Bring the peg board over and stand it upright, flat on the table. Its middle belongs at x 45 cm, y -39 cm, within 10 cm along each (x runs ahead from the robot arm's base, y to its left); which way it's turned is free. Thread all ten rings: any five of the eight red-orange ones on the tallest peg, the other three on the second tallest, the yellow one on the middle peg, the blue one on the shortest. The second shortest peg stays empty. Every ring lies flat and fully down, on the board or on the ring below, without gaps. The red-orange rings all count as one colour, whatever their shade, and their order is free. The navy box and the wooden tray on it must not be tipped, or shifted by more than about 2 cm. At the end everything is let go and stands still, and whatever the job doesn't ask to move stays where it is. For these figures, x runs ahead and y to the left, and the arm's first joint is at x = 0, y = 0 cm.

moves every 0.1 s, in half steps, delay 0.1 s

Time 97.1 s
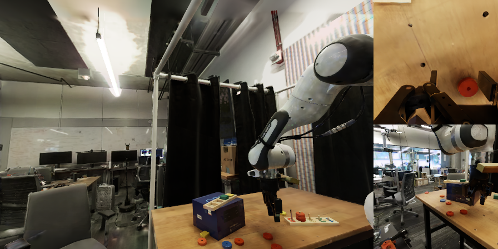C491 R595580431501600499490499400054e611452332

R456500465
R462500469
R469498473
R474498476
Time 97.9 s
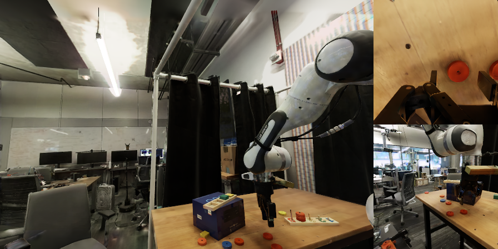C491 R587582426501600499490499401054e610452330

R484496480
R489494482
R494494485
R494492487
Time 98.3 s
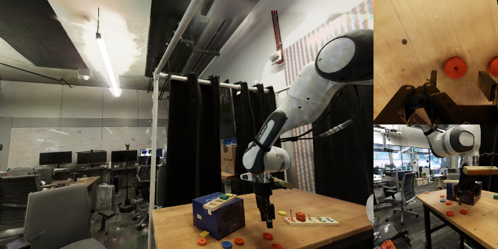C491 R585583425501600499490499401054e609452330

R494492487
R494492487
R497492488
R500494492
R503496495
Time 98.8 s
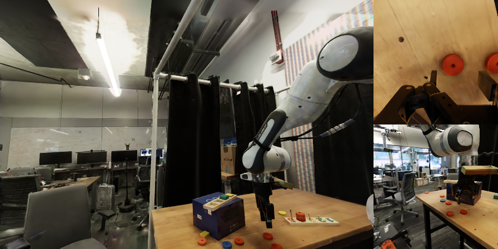C491 R584582424500600499489499401054e609452328

R504500499
R504502501
R503502503
R501502504
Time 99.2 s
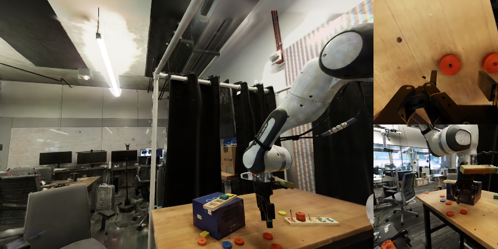C491 R584582423500600500488500401054e609452327

R499502504
hold
R499502502
hold
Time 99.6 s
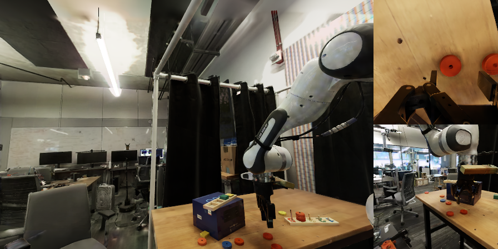C491 R584582423500600500489500401054e609452327

hold
hold
hold
hold
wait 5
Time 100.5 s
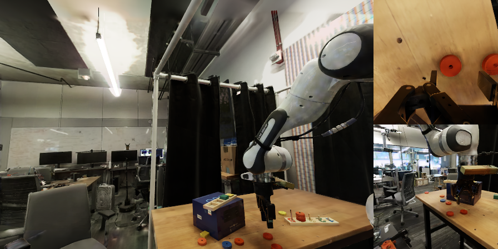C491 R584582423500600499489499401054e609452327

hold
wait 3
R500508500
R501514502
R501530504
